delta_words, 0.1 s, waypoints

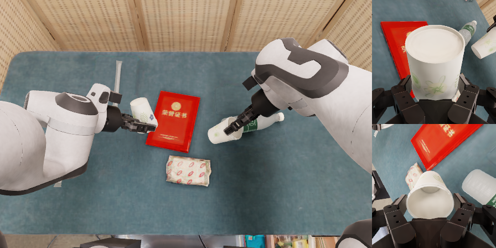R 152 710 268, -55 80 -24, 56 57 60, 71. L -120 740 285, 70 70 14, 66 -55 -51, 71. Camera 874, 1 93 36, 100 -1 0

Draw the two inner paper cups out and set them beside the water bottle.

R right 24 near 14 tipaway 1 cw 1 tipright 9 open 1 L right 1 away 1 tipaway 16 cw 16 tipleft 3
